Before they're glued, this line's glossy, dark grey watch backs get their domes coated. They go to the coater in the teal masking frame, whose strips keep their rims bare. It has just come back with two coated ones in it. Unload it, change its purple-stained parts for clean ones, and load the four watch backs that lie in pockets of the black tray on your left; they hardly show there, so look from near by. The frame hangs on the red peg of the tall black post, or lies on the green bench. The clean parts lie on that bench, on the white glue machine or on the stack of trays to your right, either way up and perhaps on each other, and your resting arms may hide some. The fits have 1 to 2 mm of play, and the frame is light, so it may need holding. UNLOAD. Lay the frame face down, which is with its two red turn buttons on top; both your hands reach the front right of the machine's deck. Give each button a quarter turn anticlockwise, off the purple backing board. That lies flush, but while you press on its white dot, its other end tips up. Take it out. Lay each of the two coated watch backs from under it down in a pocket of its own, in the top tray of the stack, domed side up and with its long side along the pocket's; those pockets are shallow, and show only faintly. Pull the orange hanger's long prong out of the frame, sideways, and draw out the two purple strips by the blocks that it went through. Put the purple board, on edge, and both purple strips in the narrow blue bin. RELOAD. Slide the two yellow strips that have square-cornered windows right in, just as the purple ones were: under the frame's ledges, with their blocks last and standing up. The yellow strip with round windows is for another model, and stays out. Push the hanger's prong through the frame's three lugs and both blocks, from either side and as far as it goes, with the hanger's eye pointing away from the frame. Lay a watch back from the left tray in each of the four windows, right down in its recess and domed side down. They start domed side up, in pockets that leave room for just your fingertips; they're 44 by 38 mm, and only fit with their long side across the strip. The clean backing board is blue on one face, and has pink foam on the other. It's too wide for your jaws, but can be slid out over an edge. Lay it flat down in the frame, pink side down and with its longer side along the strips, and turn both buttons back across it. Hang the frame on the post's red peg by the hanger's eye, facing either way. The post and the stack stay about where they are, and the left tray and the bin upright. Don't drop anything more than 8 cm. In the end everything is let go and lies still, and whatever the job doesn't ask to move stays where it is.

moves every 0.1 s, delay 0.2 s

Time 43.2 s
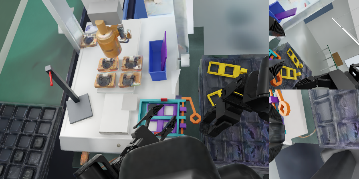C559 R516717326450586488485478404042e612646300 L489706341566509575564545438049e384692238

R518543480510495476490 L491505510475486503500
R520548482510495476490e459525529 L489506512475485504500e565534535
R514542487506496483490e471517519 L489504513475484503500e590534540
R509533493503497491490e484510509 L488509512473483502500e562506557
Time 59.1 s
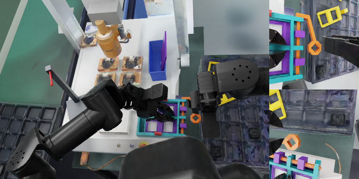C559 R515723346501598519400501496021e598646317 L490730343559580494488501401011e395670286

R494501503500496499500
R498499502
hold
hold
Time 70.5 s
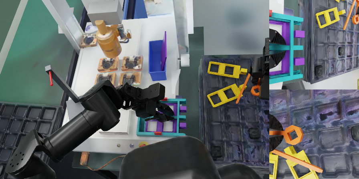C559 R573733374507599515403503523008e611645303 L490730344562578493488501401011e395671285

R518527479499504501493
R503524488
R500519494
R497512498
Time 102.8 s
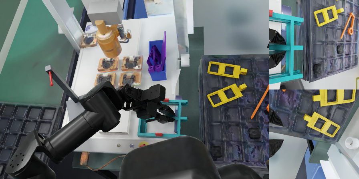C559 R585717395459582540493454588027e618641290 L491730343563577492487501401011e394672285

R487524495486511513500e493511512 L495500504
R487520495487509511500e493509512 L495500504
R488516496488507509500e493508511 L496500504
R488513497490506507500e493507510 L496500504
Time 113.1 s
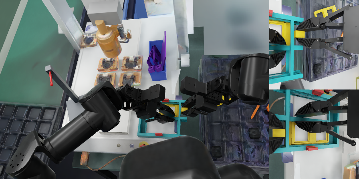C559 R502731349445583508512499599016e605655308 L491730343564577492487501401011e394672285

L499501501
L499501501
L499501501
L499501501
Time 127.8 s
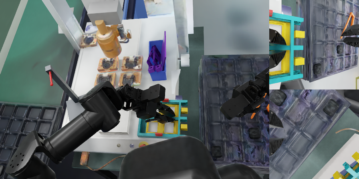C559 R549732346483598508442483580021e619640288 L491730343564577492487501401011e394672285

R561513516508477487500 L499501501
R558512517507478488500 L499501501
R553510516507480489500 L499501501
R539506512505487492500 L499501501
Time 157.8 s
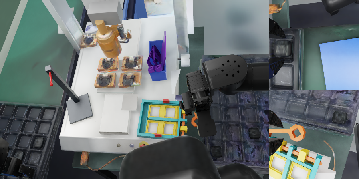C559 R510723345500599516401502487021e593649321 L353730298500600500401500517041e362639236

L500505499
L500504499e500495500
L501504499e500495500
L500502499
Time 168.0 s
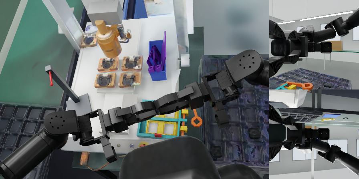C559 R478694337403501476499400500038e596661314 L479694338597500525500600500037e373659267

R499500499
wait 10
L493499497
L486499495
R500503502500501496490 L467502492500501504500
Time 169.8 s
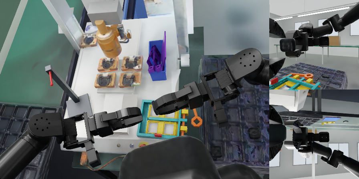C559 R477695338403510477490401500037e597660314 L464695333597508522491600500042e369655260

R497518510502505471490 L438507489500503518500e494491486
R496517510501506471490 L438507490500503518500
R495517510501506471490 L438507490500503518500
R495516508502505471490 L438505491500503517500
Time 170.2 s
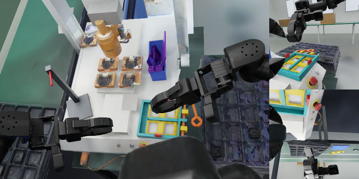C559 R476704343414549486450413502037e597654316 L438700327592535517465594500042e366649254

R495516509502505471490 L439506490500503517500
R495517508501505471490 L439507491500502517500
R495517509501505471490 L440507490500503517500
R495517510501506470490 L441508489500503518500
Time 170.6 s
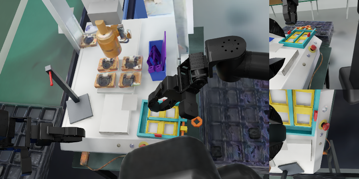C559 R475712347444582494417444507037e587651324 L412705322580559511441581502042e365643252

R495517512502506470490 L442509488500503518500
R496519511502505473490 L442511487500504517500
R497522512501506474490 L443512486499504517500
R499521509501504484490 L443514486499503517500
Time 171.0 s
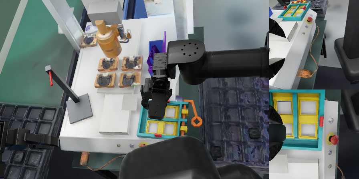C559 R473720351485599498402485514037e567649333 L386710317562578508421561505042e364639250

R500519505501501496490 L443515486499503517500
R503512503 L442515486499504517500
R502505500 L442515486499504517500
R501501502 L442516485499503517500
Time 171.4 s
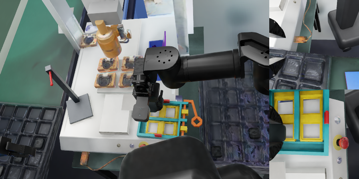C559 R473727353503600499402503517037e554649335 L360716312539592504408538510042e364638247

R501501502 L442517485499503516500
L445516486499502516500
L448515486499502515500
Re498495501 L464512489499502510500
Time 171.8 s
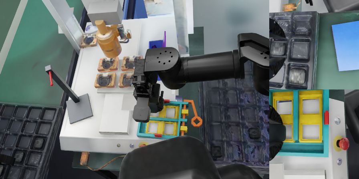C559 R473728353503600499402503517037e554650335 L338722308517598502403517515042e363638245

Re498495501 L477509491499500506500
L489504495499500503500
L497502496
L501501498
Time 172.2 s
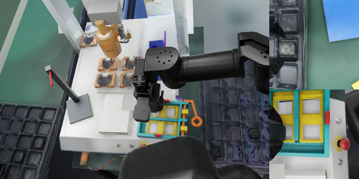C559 R473728353503600499402503517037e554649335 L321726304500600501401500517042e363640244

hold
hold
hold
hold
hold
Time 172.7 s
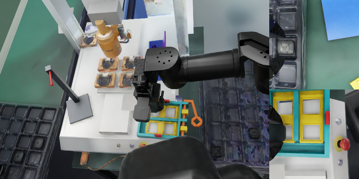C559 R473728353503600499402503518037e554649335 L321726304500600500401500517042e363640244

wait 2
R500503496500500499490 L501506498
R501507492499499499490 L501512496500499500500
R501510493 L501513497
R501511497 L500510500
R501508499 L499507501
R501506499 L500505501
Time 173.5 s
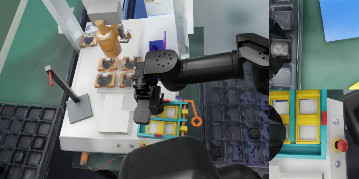C559 R473730352504600498402504517037e554650335 L321731302500600500401500516042e363641244

R500503499 L500503501500500500493
L500502501500500500493
L500501501500500500495
hold
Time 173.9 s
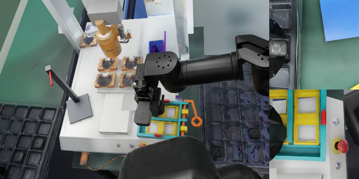C559 R473732351504600498402504517037e553650335 L321732302500600500401500516040e363641244

hold
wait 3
L501500501500500500463
L501500501500500500463
L501501501500500500465
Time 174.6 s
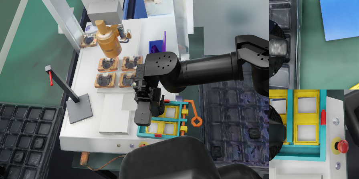C559 R473732351504600498402504517037e553651335 L321732302499600500401499516037e363641244

L501501501500501500465
L501500501500501500465
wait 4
R500500500500500500514
R500500500500500500513
R500500500500500500511
R500500500500500500505
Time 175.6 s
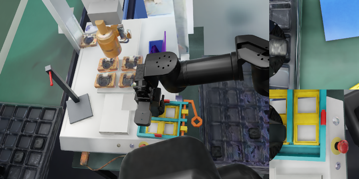C559 R473732351504600498402504517037e553651335 L321732302499600500401499515037e363641244

hold
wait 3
L501492501
L501484501
L515476504501499495490
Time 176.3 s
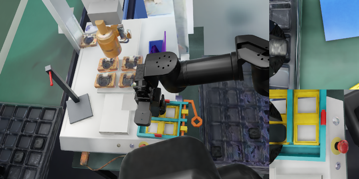C559 R473732351504600498402504517048e553651335 L321732302500600500401500516037e363641244

L531473508501497491490
L547477514502497487490
L558483517502497484490
L561485517502497483490
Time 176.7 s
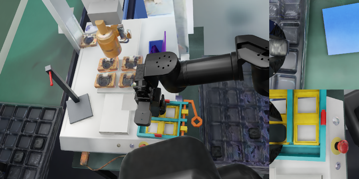C559 R473732351504600498402504517048e553651335 L332724304511599500401511513037e363639244

L560485516502497483490
L559486515501497484490
L560487515501497484490
L560487515501497483490
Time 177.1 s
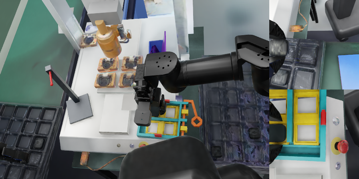C559 R473732351504600498402504517048e553651335 L358718310536593503407536509037e363638246

L559487514501497483490
R500492500 L559488514501496484490
R500484500 L559488514501496484490
R501475498500498511500 L559488514501496483490
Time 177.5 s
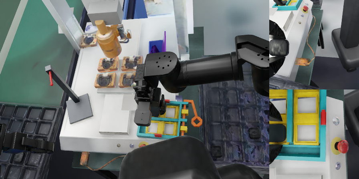C559 R474732351504600498401504517048e555650335 L385713316559580507419559505037e364639249

R504470496500496521500 L558489514501496483490
R509472494499495527500 L558490514500497483490
R508476490498494530500 L559490513500497483490
R511480490498494530500 L561491512500497483490
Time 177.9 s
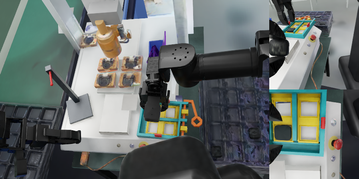C559 R474722350483598498402483512048e567648333 L412707323578562512437578502037e365643252

R510479490499494530500 L560492511500497484490
R511479491498495530500 L562492510500497483490
R511479491498495530500 L562491510500497483490e506524507
R512481494498495529500 L562491510500498483490e509528509
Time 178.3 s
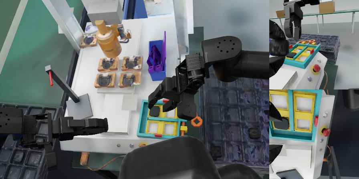C559 R477712346440580492420441504048e590650323 L438701330590539518460592500037e366649255

R512481494498495529500 L563489511501497482490
R512481495498496529500 L560489510501497483490
R512481494498495529500 L557490508501498484490
R512481494498495529500 L540493506500499489490
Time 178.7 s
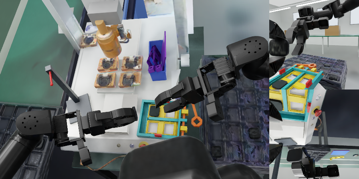C559 R480704342415550485450414500048e599652315 L461697335596518523482598500037e369658258

R510481495498496528500 L526496503500500493490e510519506
R496489494499497518500 L511497503501499497490e506512501
R483495494499499509500 L502500501
R483496495500500504500
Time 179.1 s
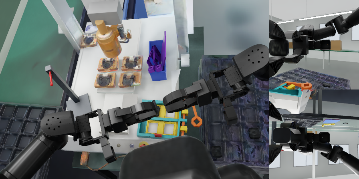C559 R484694339403506476494400500048e599658313 L479693338597500525500600500037e375666263

R488499496
R494498498
R498498499
R500499500500500500460
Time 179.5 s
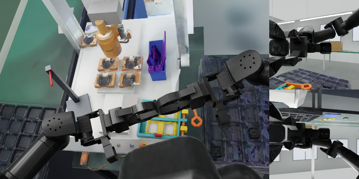C559 R479694337403501476499400500048e597660314 L480693338597500525501600500037e375668263

R500500501500500500460
R499499501500500500461
R499498500500500501464
R499498500500500501464
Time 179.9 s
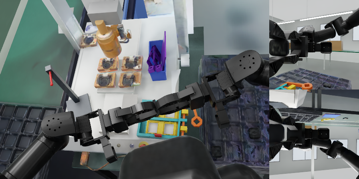C559 R478694337403501476499400500037e597661314 L479693338597500525500600500037e375667263

R499499500500500501464
hold
hold
hold
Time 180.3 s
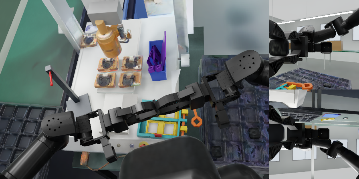C559 R478694337403501476500400500037e597661314 L479694338597500525500600500037e375667263

hold
L501500500500500500514
L501500500500500500506
hold
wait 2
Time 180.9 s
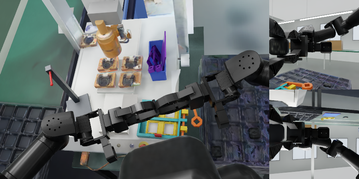C559 R478693337403500475500400500037e596661314 L479694338597500525500600500043e375667263

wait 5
L492500497
L484500495
R501503501500500495490 L464505494499501505500
R502506502500501491490 L448508493499502510500
R504510505501503484490 L437511495500502517500
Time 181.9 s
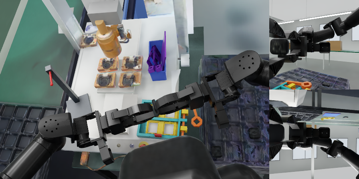C559 R478694337403501476499400500037e597660314 L475694335597501524499600500042e373665261

R505515507501505477490 L435514494500503521500
R506515508501506473490 L434514495500503522500e493484492
R507517507501506471490 L434514495500503522500e495488495
R507517507502505470490 L435512495500502520500
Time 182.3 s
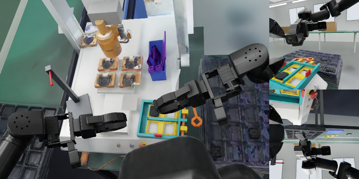C559 R479699340406529481471404501037e599656314 L450700331595527518473596500042e368657257

R506517507502505470490 L435512495500503521500
R505515506502505471490 L435512494500503521500
R505516505501505471490 L436510495500503520500
R505516506501505471490 L436511493500503521500
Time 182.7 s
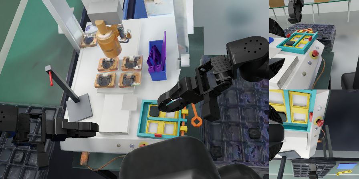C559 R483708344428568490431428504037e599650316 L423708327582556511444583501042e367651256

R505516507501505471490 L437510494500504521500
R505516507501505471490 L438511492500504520500
R505517507501505471490 L439512491500504521500
R505519508501505472490 L438513489499504521500
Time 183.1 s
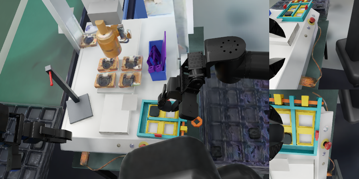C559 R486716347464593496407465511037e588648324 L395714324561579507421561505042e366646257

R506521509502505474490 L439513490499504521500e497485495
R504520506501504485490 L438515489499504521500e498487494
R502519503500501495490 L435514489499504522500
R503512503 L440513489499504520500
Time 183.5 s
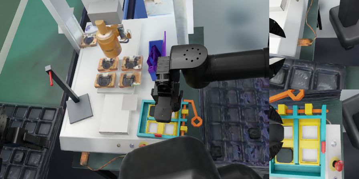C559 R488723349501600498401501517037e571648332 L369720320533594503406533510042e365641255

R502505500 L445513490499504518500
L461510491499502513500
L475507494499501508500
L488503497500501504500
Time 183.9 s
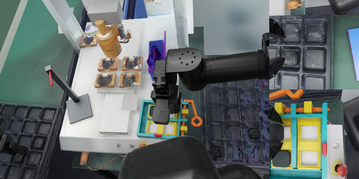C559 R488727350504600498402504517037e569649333 L345725317505600501401505516042e365640253

L496501497
hold
hold
hold
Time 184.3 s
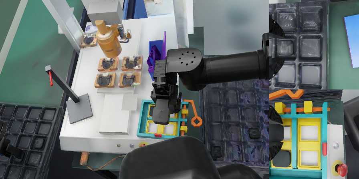C559 R488727350504600498402504517037e569649333 L340726316499600500402499518042e365640252

R499503497 L500507498
R499506493 L501513497
R499509493 L501513497
R500510496 L500510498
R500507499 L500508499
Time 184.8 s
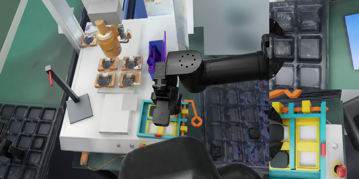C559 R488729348504600499402504518037e569649333 L340729315499600501402499518042e365641252

R500505500 L500506500
R499503500 L500503500499499499493
L500502500499499499493
L500502500500500500495
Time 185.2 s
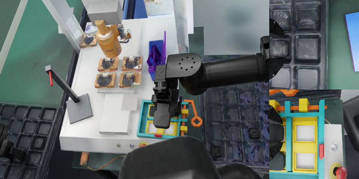C559 R488731348504600499402504517037e569650332 L340732315500600500401499517042e365642252

L502502499
L502502499
L502501499
L501501499
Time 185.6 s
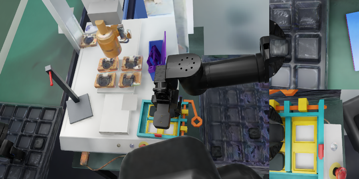C559 R488732348504600498402504517037e569651332 L340732315499600500401499517038e365642252

L501501499
L501501499500500499463
L501501499500500499463
L501501499500500500465
L501501499499500500465
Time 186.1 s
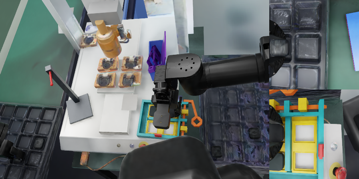C559 R488732348504600498402504517037e568651332 L340732315500600501401500517037e365642252

L502501499499500500465
L502501499
L501501499
hold
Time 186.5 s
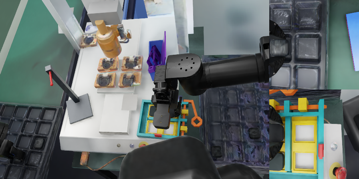C559 R488732348504600498402504517037e568651332 L340732315500600500401499517037e365642252

L501501499
L501501499
L502501499
L502501499
hold
R500500500500499500514
R500500500500499500508
R500499500500500500506
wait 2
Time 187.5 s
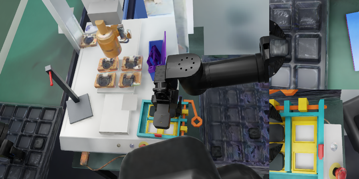C559 R488732348504600498402504517043e568651332 L340732315499600500401499517037e365642252

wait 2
L501493499
L501486499
L513477503501499496490
L527472506501498491490
L544476510502497486490
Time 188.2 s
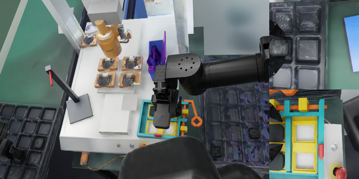C559 R488732348504600499402504517044e568651332 L342729315502600499401502516037e365641252

L555482513502496483490
L559485513502496482490
L558486511501496481490
L557486510501496481490e502498506
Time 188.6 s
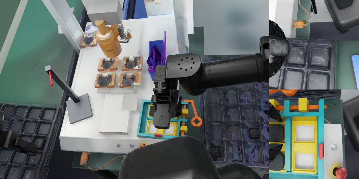C559 R488732348504600499402504517044e568651332 L363720318525597501404524512037e365639254

L557486511501496482490e502499506
R500492500 L554485511501495483490
R500485500 L557486511501495481490
R498476500500498511500 L557488510501496481490
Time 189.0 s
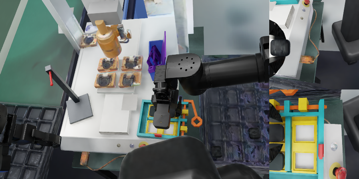C559 R488731348504600498402504517044e570650332 L389714323552586505414551507037e366640256

R497472498499496522500 L557489510501496482490
R500474497499495527507 L557489509500496482490
R499479494499495530507 L557489508500496481490
R500481493499495530505 L558490507500497481490
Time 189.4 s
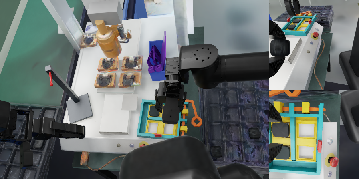C559 R487721347482598497402483512045e580648328 L414708328574567511433574503037e367644257

R501481494499494530500 L559491506500497482490
R501481494498494530500 L560490507500497482490
R503482497498496529500 L560490506500497481490
R503482497498496529500 L561490506500497481490
